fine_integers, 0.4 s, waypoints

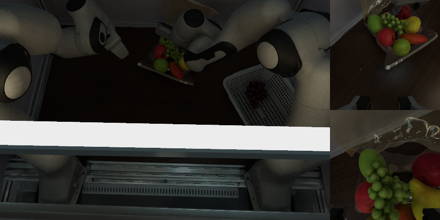R 529 -24 153, 37 18 -91, -28 -91 -30, 78. L 445 207 236, 22 -30 -93, -81 -59 0, 27. Camera -298 19 1150, 45 -1 -89, 3 -100 2
52903,-2442,15264,-28076,4921,-5002,7800,44496,20703,23596,26049,-13258,5002,2700

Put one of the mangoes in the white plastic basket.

54392,-959,13411,-30366,2783,-4170,5943,44499,20694,23603,26048,-13258,5000,2762
